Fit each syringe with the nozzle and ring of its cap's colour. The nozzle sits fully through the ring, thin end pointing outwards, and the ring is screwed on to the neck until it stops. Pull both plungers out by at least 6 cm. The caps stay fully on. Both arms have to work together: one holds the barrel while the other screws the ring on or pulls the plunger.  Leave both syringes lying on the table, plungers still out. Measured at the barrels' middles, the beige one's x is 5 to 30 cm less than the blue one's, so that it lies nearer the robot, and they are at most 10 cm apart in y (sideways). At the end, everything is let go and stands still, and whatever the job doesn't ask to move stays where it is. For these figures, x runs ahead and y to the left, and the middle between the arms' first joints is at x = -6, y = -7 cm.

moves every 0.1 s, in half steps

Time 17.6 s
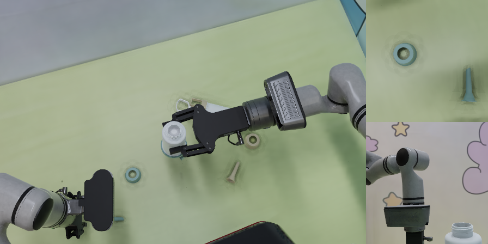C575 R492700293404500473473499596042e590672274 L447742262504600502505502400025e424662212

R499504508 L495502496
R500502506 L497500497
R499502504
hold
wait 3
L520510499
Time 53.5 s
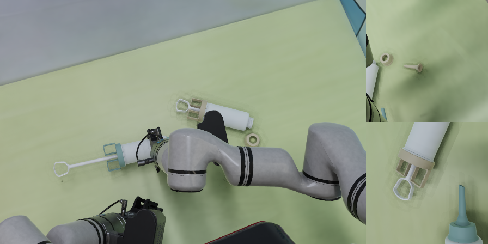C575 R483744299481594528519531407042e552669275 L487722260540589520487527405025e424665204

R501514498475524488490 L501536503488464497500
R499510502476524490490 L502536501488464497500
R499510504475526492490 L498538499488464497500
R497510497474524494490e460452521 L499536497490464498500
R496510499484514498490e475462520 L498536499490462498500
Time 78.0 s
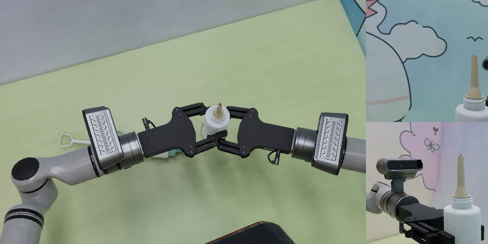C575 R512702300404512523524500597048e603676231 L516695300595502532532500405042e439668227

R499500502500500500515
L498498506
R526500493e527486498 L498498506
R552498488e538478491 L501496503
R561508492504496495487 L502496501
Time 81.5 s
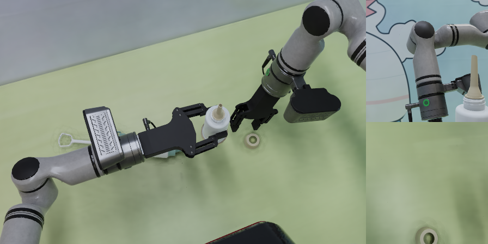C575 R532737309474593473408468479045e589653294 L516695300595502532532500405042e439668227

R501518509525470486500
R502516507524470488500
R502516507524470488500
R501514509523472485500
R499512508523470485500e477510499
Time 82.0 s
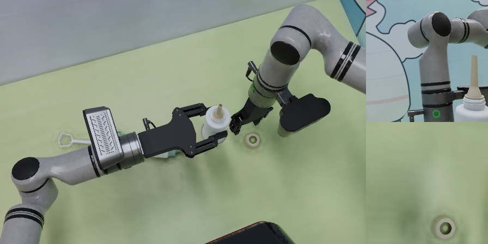C575 R533741311491599489414487450045e586653295 L516695300595502532532500405042e439668227

R499512508525470486500e478512496
R506514500523470485500
R504508500513482490500
R503502499504494495500
R504500500
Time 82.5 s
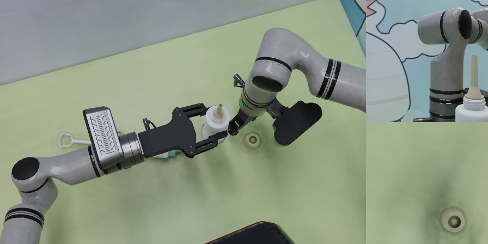C575 R532743312499600501423499437045e583655294 L516695300595502532532500405042e439668227

R507500498
R505500498
R505500498
hold
hold
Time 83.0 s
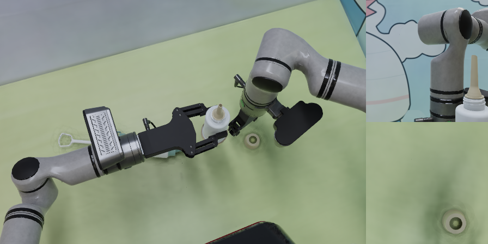C575 R533743312500600500423500436045e583655294 L516695300595502532532500405042e439668227

hold
R511506489
R520512476
R525514474
R521512480
R516512487
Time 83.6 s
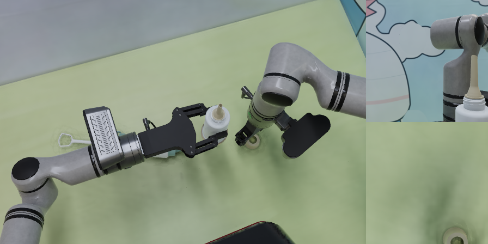C575 R537746307500600500423500436045e587657292 L516695300595502532532500405042e439668227

R513514490
R505514493
R500512496
R497512497
R496514499
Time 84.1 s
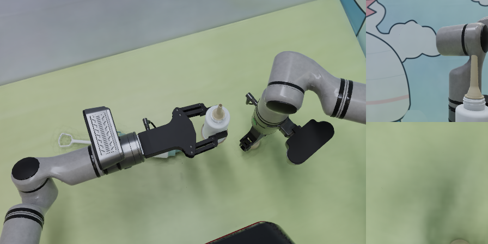C575 R539749305501600500423501436045e589658290 L516695300595502532532500405042e439668227

R496516500
R495516502
R495510502499500502460
R493504502499500502460
R494502500499502502468
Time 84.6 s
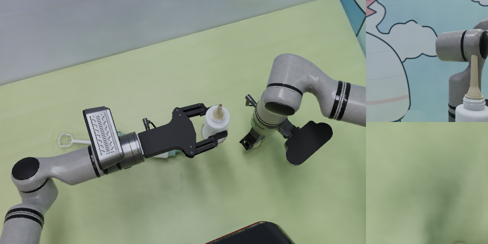C575 R539751305501600500423501436028e588659290 L516695300595502532532500405042e439668227

R494500500501500503473
R495500502501500503473
R495500502499500502473
hold
hold
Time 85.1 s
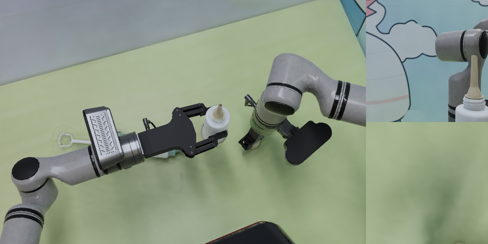C575 R539751305500600500423500436028e588659290 L516695300595502532532500405042e439668227

hold
hold
hold
R503466499500492500490
R503434499500486500490
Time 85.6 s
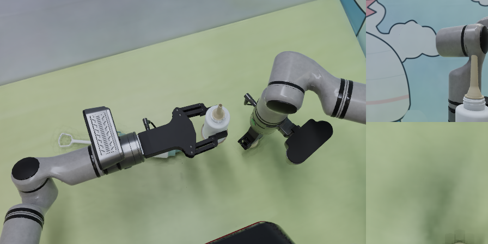C575 R538747305499600500425499434028e589657291 L516695300595502532532500405042e439668227

R504414500501472498490
R503410499501462498490
R498408499501460498490
R496408499501460496490
R494408498501460496490e482458525
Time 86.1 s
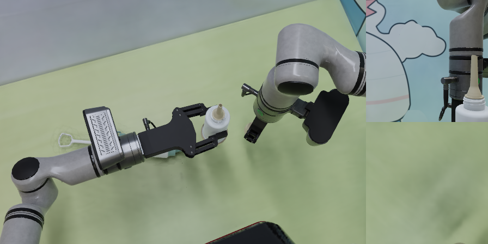C575 R536724304499600500451500413028e589645298 L516695300595502532532500405042e439668227

R493408497499460497490e479458522
R493410495499460497490
R493408497501460498490
R494408498501460496490
R494408498501460496490
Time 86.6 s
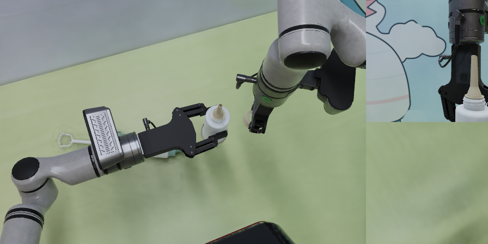C575 R532701303499600500486499401028e583632303 L516695300595502532532500405042e439668227

R492408499501460498490
R492408499501460498490
R494408498501460496490e481418505
R493408497501460496490e482412502
R484408498503462499490
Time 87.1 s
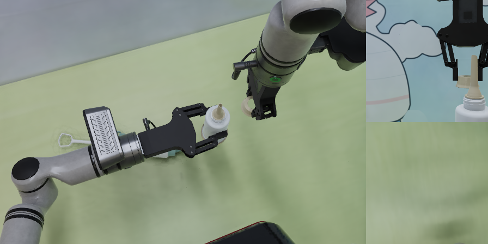C575 R528678303499600500522500403028e577615305 L516695300595502532532500405042e439668227

R480414496501462498490
R475440492501460498490
R471462491501460498490e470452488
R474480490499460497490e477458489
R468484494502460501490
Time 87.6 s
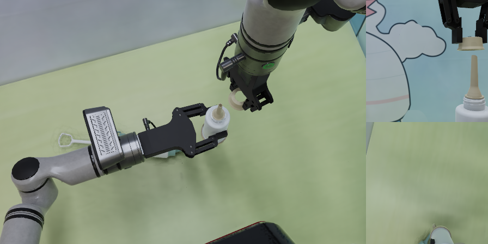C575 R521666301500600500556500417028e569603303 L516695300595502532532500405042e439668227

R475494492500460500490
R481500493500460500490
R487502495501462498490e490486494
R489500496501460498490e491482494
R484498496499462502490
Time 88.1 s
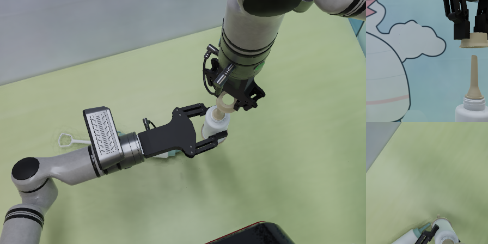C575 R517666300500600500582500443028e565601302 L516695300595502532532500405042e439668227

R486500497500462500490
R484502496500460500490
R487502495500460500490
R495502496499478497490e495490496
Re498488495
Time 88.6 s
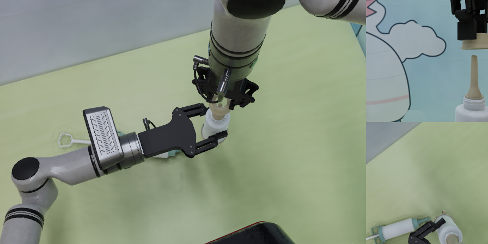C575 R514666300500600500595500468028e563601301 L516695300595502532532500405042e439668227

hold
hold
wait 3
R504516501
R504532506
R503538503
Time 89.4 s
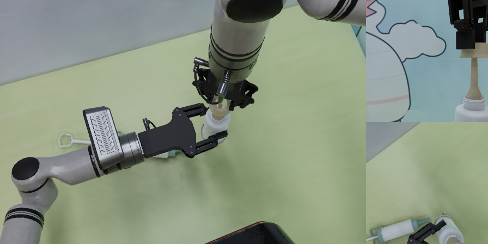C575 R514670300500600500595500468028e564602302 L516695300595502532532500405042e439668227

R502536501
R500530500
R500526500
R498520499
R500518500
